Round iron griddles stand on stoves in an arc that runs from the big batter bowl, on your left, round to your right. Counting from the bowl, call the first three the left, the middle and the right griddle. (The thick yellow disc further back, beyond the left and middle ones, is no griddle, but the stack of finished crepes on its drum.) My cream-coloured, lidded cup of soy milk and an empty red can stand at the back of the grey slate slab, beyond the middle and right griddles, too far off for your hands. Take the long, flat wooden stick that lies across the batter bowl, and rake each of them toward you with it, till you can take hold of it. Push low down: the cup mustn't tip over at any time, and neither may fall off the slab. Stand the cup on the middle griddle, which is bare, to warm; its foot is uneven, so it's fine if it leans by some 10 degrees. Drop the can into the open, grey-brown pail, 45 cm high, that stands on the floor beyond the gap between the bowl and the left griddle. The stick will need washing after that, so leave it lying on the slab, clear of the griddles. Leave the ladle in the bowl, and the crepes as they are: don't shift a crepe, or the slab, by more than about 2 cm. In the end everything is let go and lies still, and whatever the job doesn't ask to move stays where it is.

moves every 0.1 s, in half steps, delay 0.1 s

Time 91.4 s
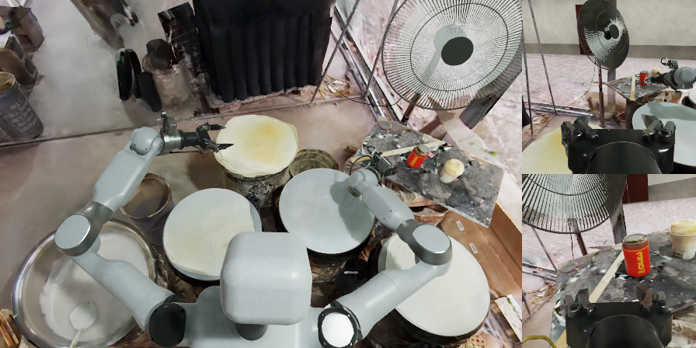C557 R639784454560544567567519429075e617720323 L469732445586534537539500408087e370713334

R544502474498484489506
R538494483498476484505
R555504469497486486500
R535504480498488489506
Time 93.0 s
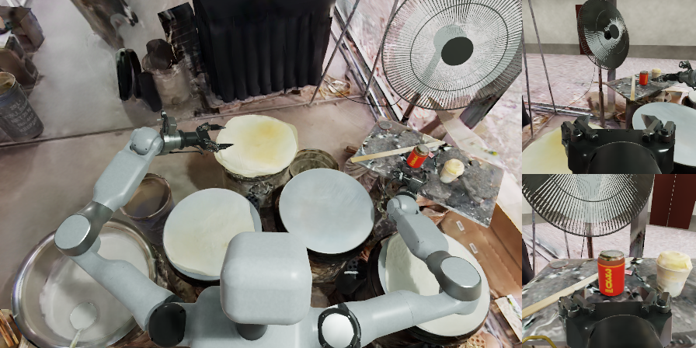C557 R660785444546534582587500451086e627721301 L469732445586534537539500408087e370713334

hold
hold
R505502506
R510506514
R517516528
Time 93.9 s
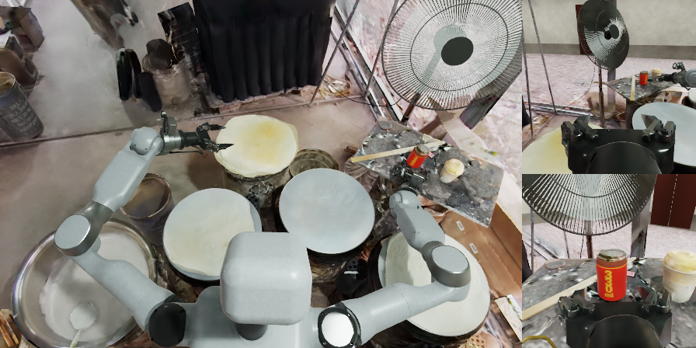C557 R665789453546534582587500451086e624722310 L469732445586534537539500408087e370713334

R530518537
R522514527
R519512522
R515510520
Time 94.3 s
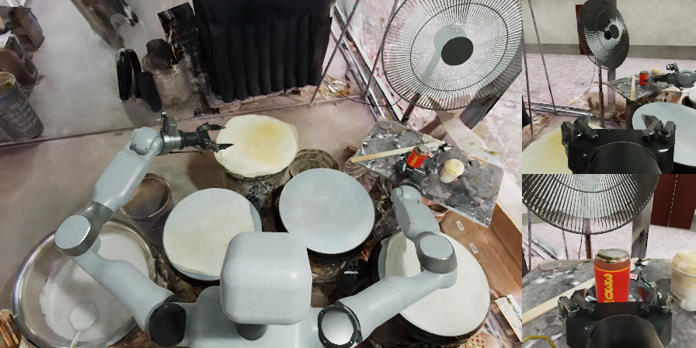C557 R669792460546534582587500451086e620725319 L469732445586534537539500408087e370713334

R512510518
R509508516
R508508513
R504506508
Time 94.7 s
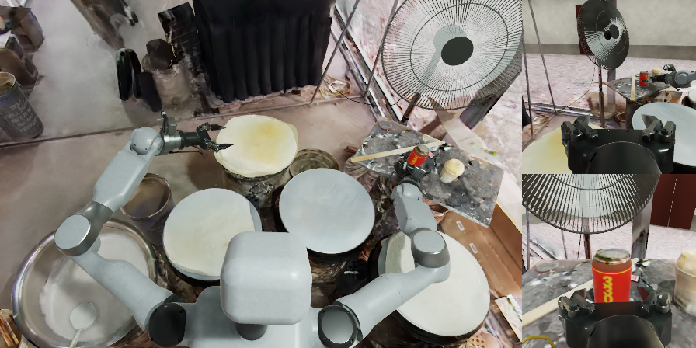C557 R672794463546534582587500451086e617726323 L469732445586534537539500408087e370713334

R504504508
R505506511e488496518
R504508512e485498522
R506502509
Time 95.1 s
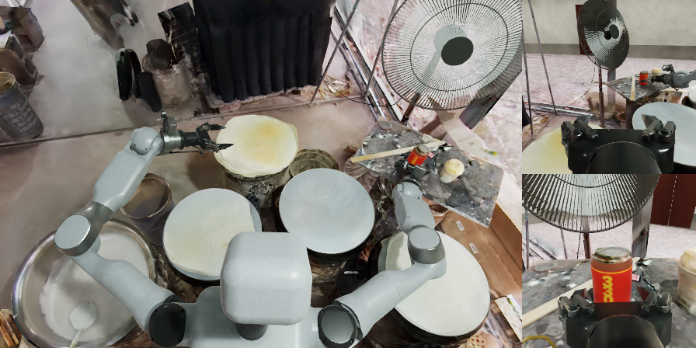C557 R672795465546534582587500451086e616727326 L469732445586534537539500408087e370713334

R504498505498500499460
R500502500498500499460
R497502501500500500460
R497500501500500500460
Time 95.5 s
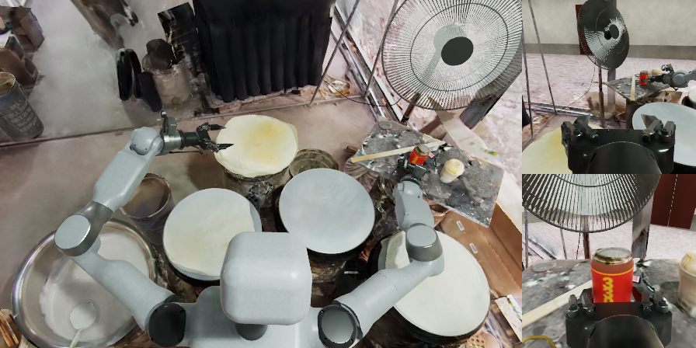C557 R673795465547534581587500450064e615727327 L469732445586534537539500408087e370713334

R497502501500500500460
R499500502500500500460
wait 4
R496486492
R490470486
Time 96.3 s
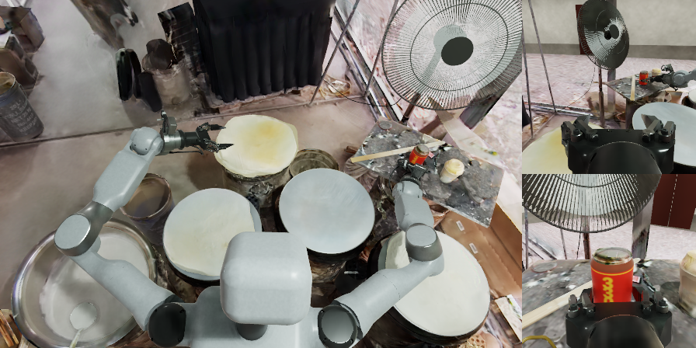C557 R673795465547534581587499450064e615726326 L469732445586534537539500408087e370713334

R482438476
R475420469
R469406467
R463406465
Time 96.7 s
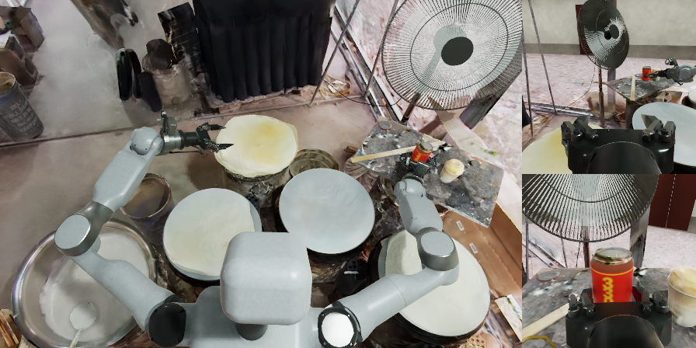C557 R670782460548535581586499450064e620719318 L469732445586534537539500408087e370713334

R466408465
R466410468
R474430475
R478446483
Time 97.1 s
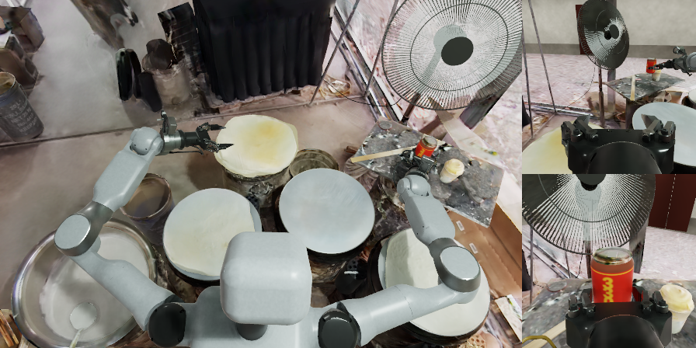C557 R665765453547535581587499450064e625714306 L469732445586534537539500408087e370713334

R487474491
R495488497
hold
R503496499
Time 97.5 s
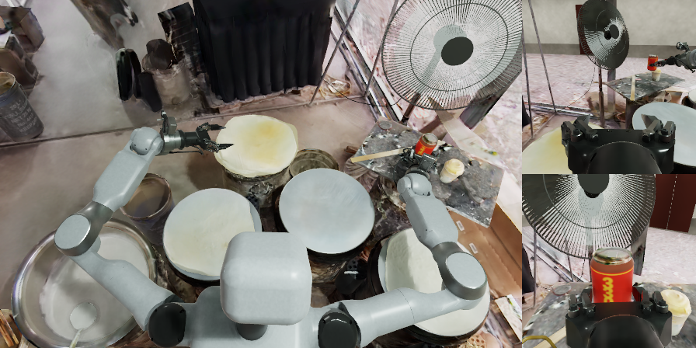C557 R663761451546535581587499451064e626713302 L469732445586534537539500408087e370713334

R503496499
R503496499
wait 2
R463492523500490500490e496498509
R357476579499464497490e487494537
R209462636502432494490e472492577
R273476595501450496490e477496559
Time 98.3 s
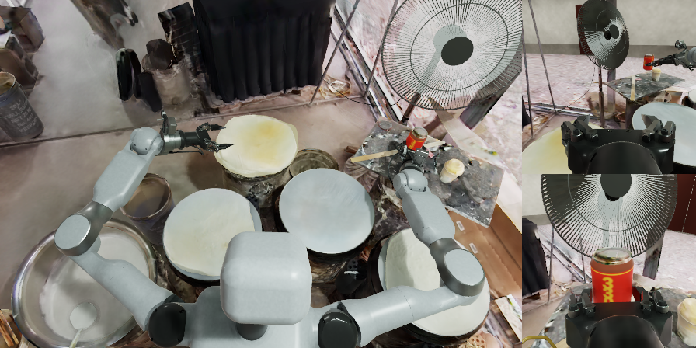C557 R645756462533534588594498466064e624713306 L469732445586534537539500408087e370713334

R207488579499436497490e469502571
R080492563497408498490e451512597
R155492541497428501490e457508582
R157496485497430501490e453518577
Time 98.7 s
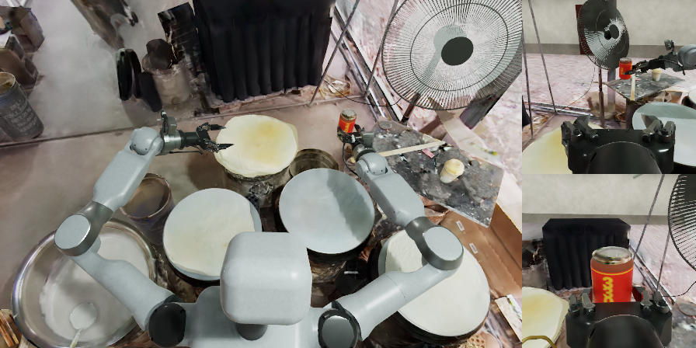C557 R575751478485533593598496518064e616713323 L469732445586534537539500408087e370713334

R112506434494414501490e439534587
R176500439495432504490e446522572
R253498415497444505490e453526555
R281500402498446503490e455534549
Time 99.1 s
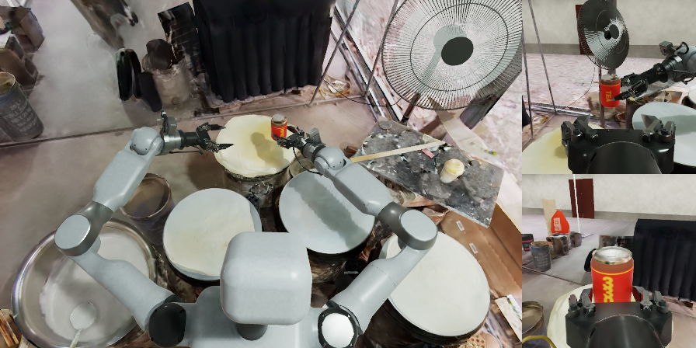C557 R512750468443535574579497561064e606717338 L469732445586534537539500408087e370713334

R288496399497450505490e453528548
R418500454498480503490e480514518
R493504496
R500506500
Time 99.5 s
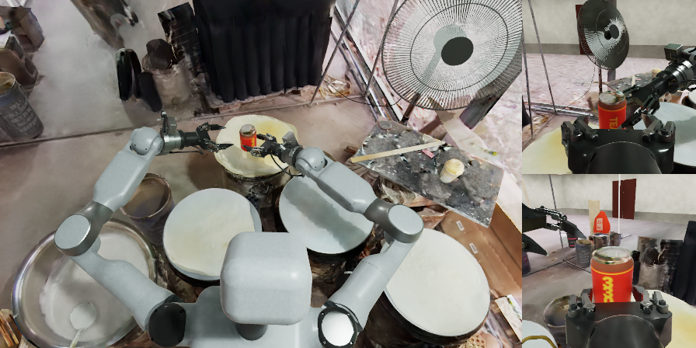C557 R483749454426534558561500579064e600721344 L469732445586534537539500408087e370713334

R500504500
R498504499
R498504499
hold
hold
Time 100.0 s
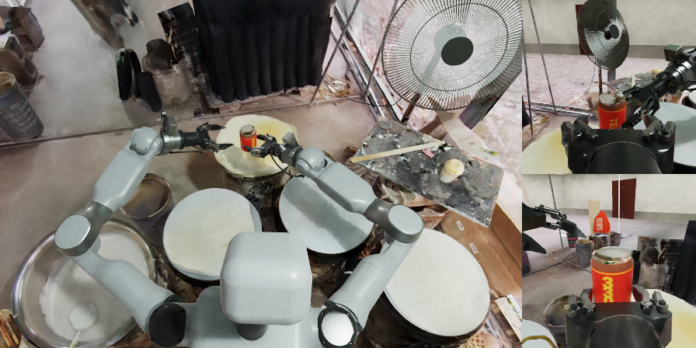C557 R483750454426534558562500579064e600721344 L469732445586534537539500408087e370713334

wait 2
R487496494
R475490488
R451482476
R441474472
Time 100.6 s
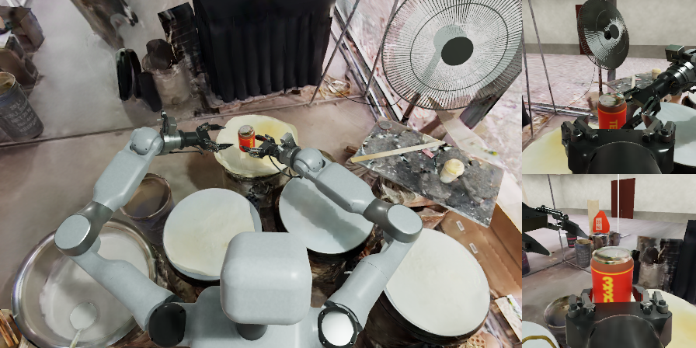C557 R480749453427535558562500578064e600721344 L469732445586534537539500408087e370713334

R455476477
R465482481
R469486486
R464482482
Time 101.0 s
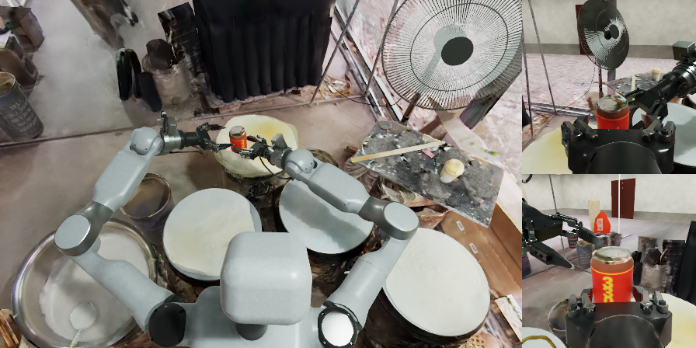C557 R472746450426535558562500578064e597720346 L469732445586534537539500408087e370713334

R473484486
R480486491
R486492493
R487492494e493482503
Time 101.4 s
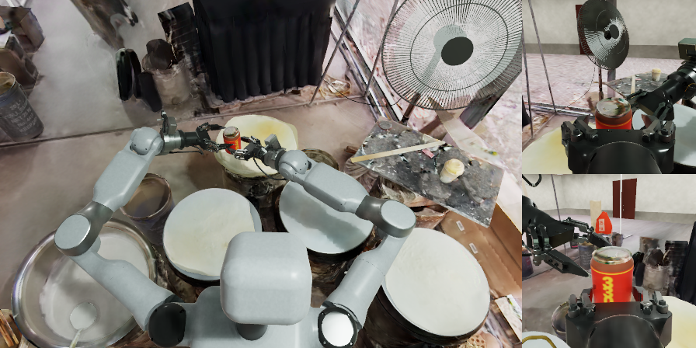C557 R468744447426534558562500579064e595720348 L469732445586534537539500408087e370713334

R487492494e493482503
R486492493
R486494493
R486494493
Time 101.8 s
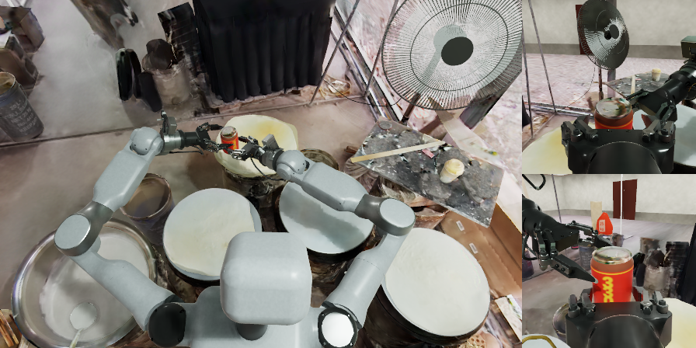C557 R465743447426534558562500579064e594718348 L469732445586534537539500408087e370713334

R489494495
R495494497
R498496499
R498496499
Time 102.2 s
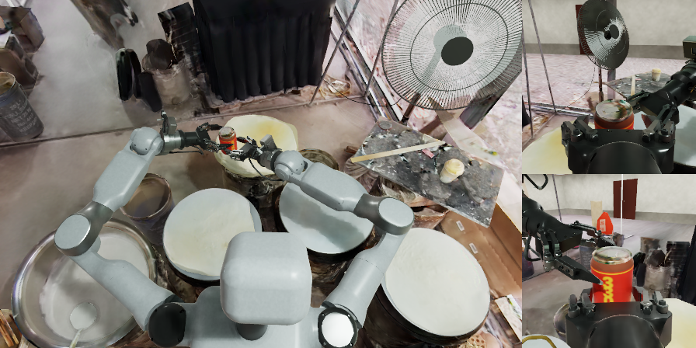C557 R464743446426534558562500579064e594717349 L469732445586534537539500408087e370713334

R498496499
R498496499
R498496499
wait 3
L500500500500500500460
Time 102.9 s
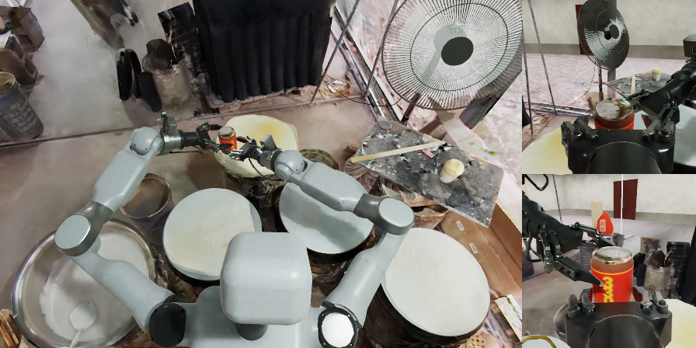C557 R464742446426534558562500579064e594717349 L469732445586534537539500408087e370713334

L500500500500500500460
L500500500500500500460
L502500497498502499460
L501500498498502499460
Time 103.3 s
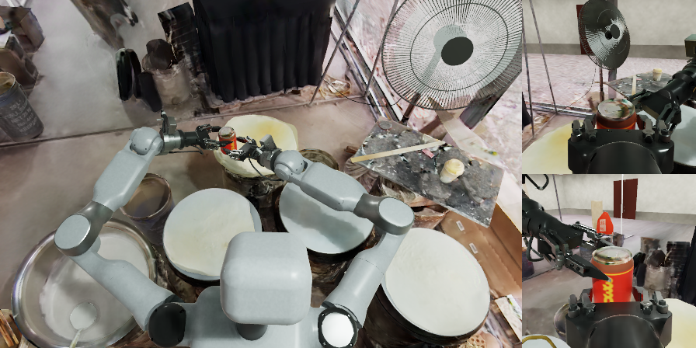C557 R464743446426535558562500579064e594717349 L469732446586534537539500408064e370713334

L501500498500500500460
hold
hold
hold
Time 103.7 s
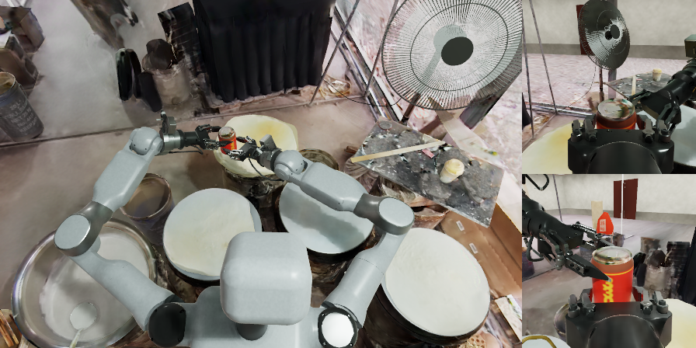C557 R464742446426535558561500579064e594717349 L469732446586534537539500408064e370713334

hold
R500500500500500500526
R500500500500500500526
R500500500500500500523
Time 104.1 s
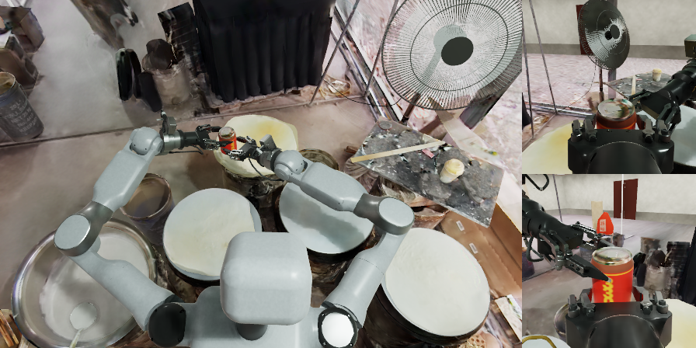C557 R464742446426534558561500579073e594717349 L469732445586534537539500408064e370713334

R500502500498500499508 L497500505
L497500505
L498500503
hold
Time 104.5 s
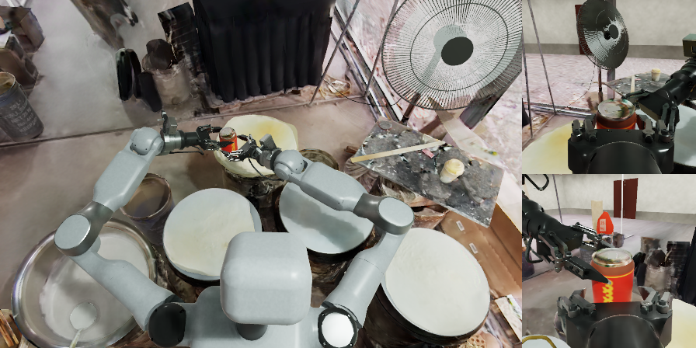C557 R464742446426535558561500579088e594717348 L470732445587534537539500408064e370713334

hold
R515496488
R530488477
R543482469
R538484465
R531488468
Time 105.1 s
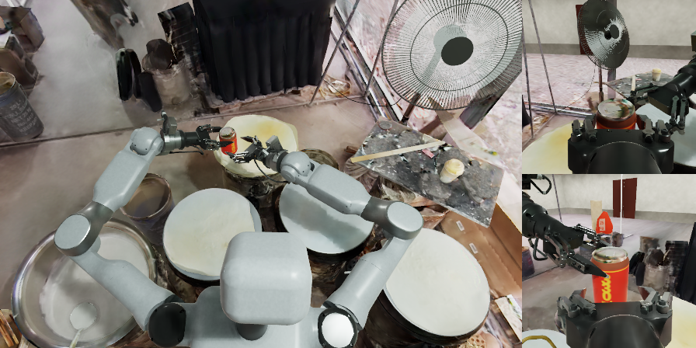C557 R470740442426535558562500579088e599716344 L469732445586534537539500408064e370713334

R524490475
R520490482
R516492484e515484481
R515494486e514482483
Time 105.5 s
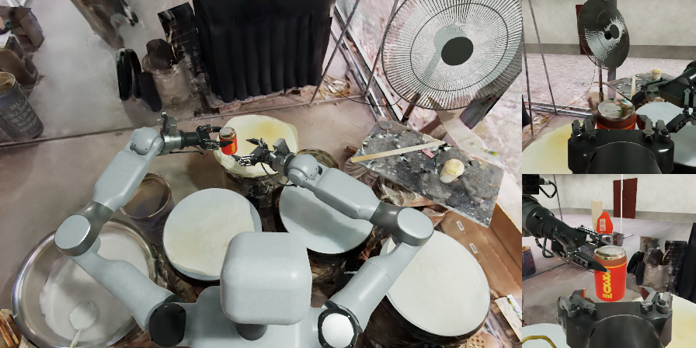C557 R475738437426535558562500579088e604715340 L469732445586534537539500408064e370713334

R513498487
R514500490
R511500491
R514500490
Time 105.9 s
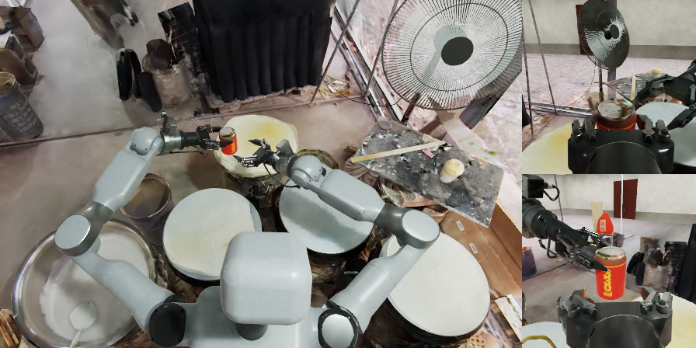C557 R477737435426535558561500579088e606713337 L469732445586534537539500408064e370713334

R508500491
R505500496
hold
hold
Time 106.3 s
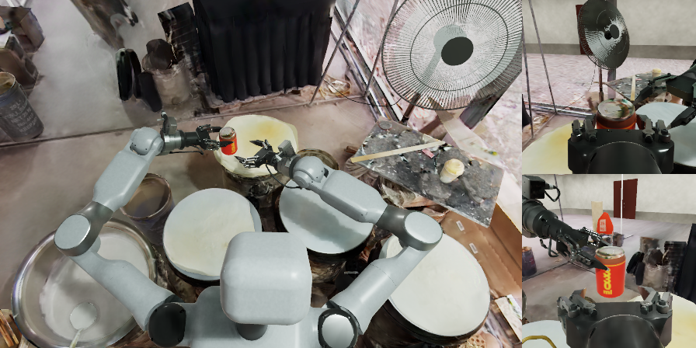C557 R478736434426535558561500579088e607713336 L469732445586534537539500408064e370713334

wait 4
L494506508498498499490e502500504
L483524532493490496490e504502508
L462552566486478493490e508504513
L440586592480466491490e512508518
L408616614477454491490e515510520
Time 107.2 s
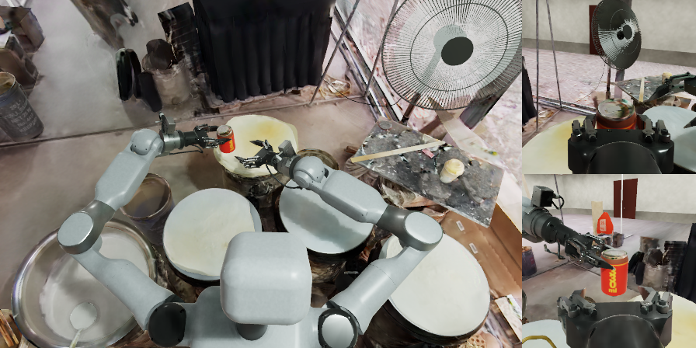C557 R479737434426535558561500579088e607713336 L464738454584533544549492413064e371714335

L374646622475444495490e518512524
L337672622471434500490e521514526
L300688609471428504490e522516527
L270692586472426510490e526518530
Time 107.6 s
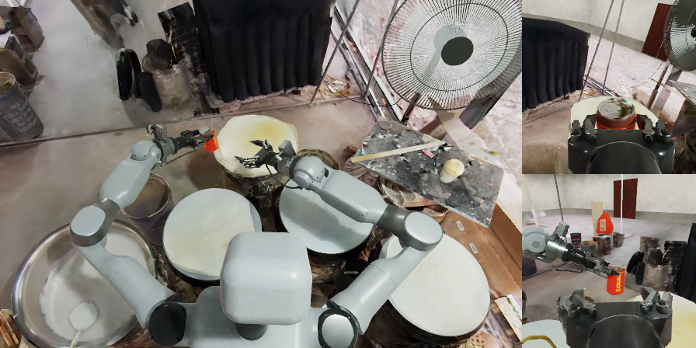C557 R479737434426535558561500579088e607713336 L437767478561540569579475444064e375716340

L243684558474424514490e526520530
L229664529478424519490e527520528
L229636500480426523490e525522527
L242602477483432525490e525520524
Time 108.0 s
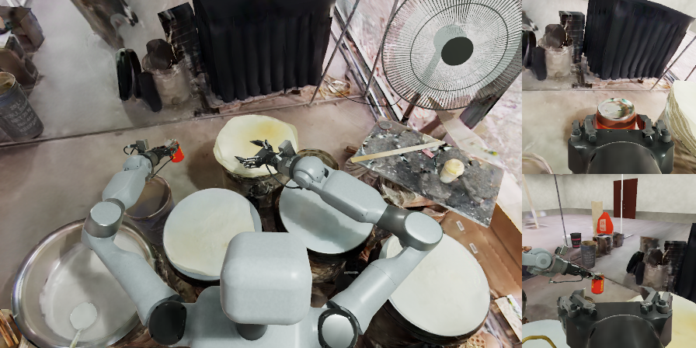C557 R479737434426535558561500579088e607713336 L385802488514557581597478499064e380720345

L268568463488440525490e523520523
L302540457490450525490e521518519
L344520459494460520490e519516515
L388506470496470517490e514512512
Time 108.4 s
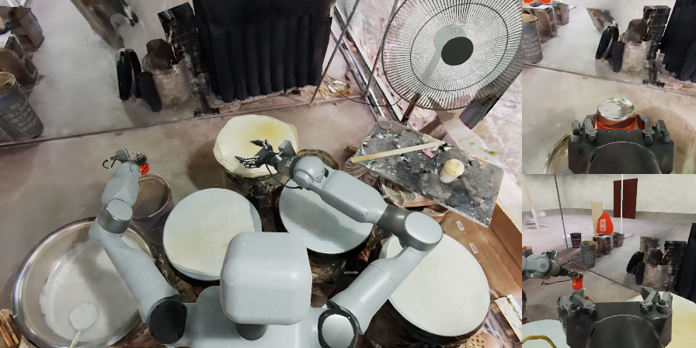C557 R479737434426535558561500579088e607713336 L341815481472563573591494540064e384724349

L436498483498484511490e509508508
L478496497499496504490e505502503
L496496502
L502498504
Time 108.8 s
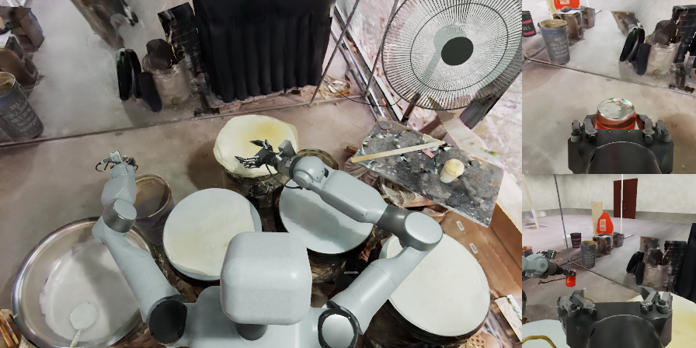C557 R479737434426535558561500579088e607713336 L329816477461562568587500550064e385725351

L505498503
L503498502
L503498502
L502496504
L502496504
L501498503
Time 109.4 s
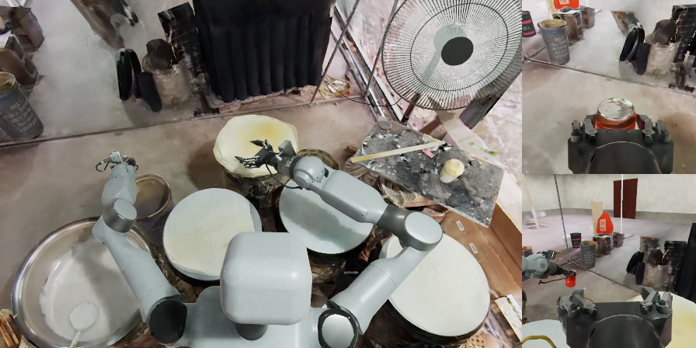C557 R479737434426535558561500579088e607713336 L330816477461562568587500549064e385725351

hold
hold
hold
hold
L500500500500500500524
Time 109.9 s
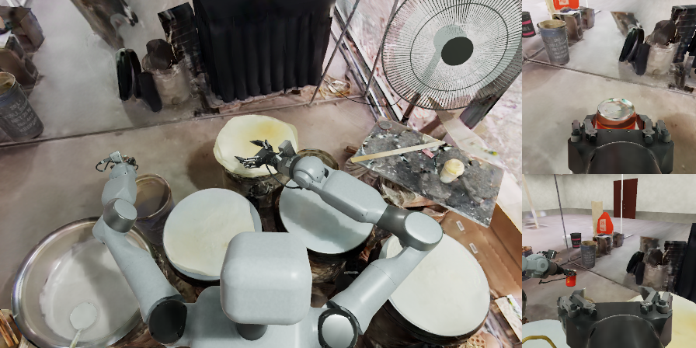C557 R479737434426535558561500579088e607713336 L329815477461562568587500549064e385725351

L502500501500500500524
L500500500500500500521
L500500500500500500507
hold
